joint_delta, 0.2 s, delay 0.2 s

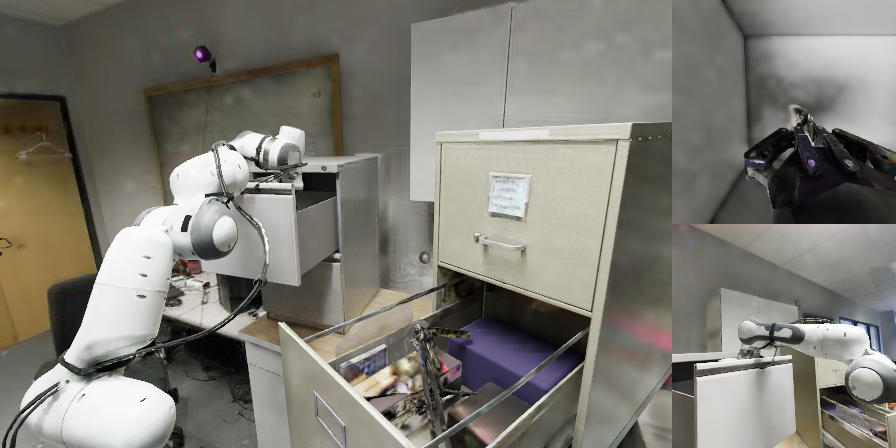R joints 15 30 -4 -53 15 84 95, 662 217 466, -3 23 -97, 99 16 1, 16. Camera -150 -576 768, 80 55 -25, 56 -83 -4

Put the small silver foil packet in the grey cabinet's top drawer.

R497519499521492484505484
